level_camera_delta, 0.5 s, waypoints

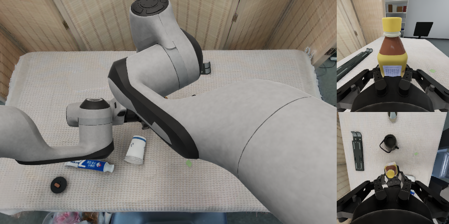R -33 602 319, 2 100 -1, 5 -1 -100, 56. L -36 757 324, 90 37 20, 22 -1 -97, 60. Camera 855, -1 92 39, 100 2 0

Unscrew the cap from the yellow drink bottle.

R494526509501501501499 L499499501500500500460
